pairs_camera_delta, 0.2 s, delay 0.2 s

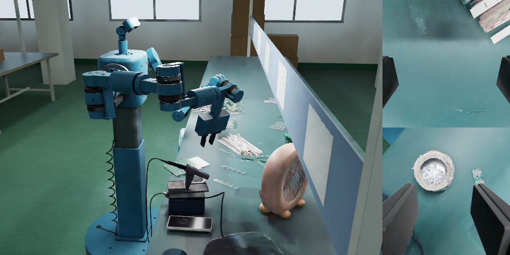R 69 66 1637, -18 79 59, 83 -20 52, 38. L 162 -12 2318, -4 93 35, -11 35 -93, 72. Camera 862, 0 -94 -34

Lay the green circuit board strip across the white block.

R: position x=+0 y=+0 z=+0 rotation rx=+0.0 ry=-0.1 rz=+0.0 grip=-1 | L: position x=+12 y=+8 z=-13 rotation rx=-0.4 ry=+0.8 rz=-0.8
